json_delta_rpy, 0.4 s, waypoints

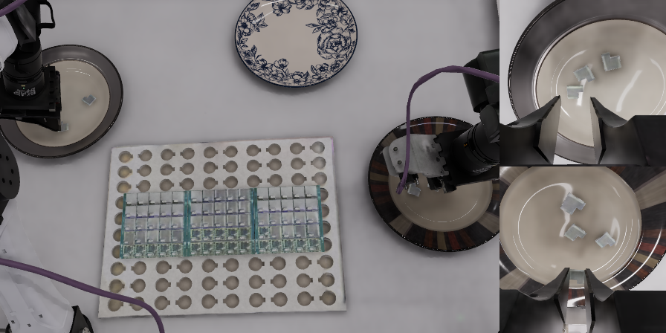R 300 -240 56, 4 24 -97, 97 23 10, 17. L 399 425 46, -12 34 -93, 98 19 -5, 32. Camera -2 5 854, 36 9 -93, 4 -100 -8

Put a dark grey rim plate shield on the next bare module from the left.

{"right": {"position": {"x": -32.7, "y": 110.0, "z": 21.3}, "rotation": {"roll": 1.1, "pitch": 4.7, "yaw": -27.0}, "grip": 0.14}, "left": {"position": {"x": -0.1, "y": 0.1, "z": -0.1}, "rotation": {"roll": 0.0, "pitch": 0.1, "yaw": 0.0}, "grip": 0.38}}
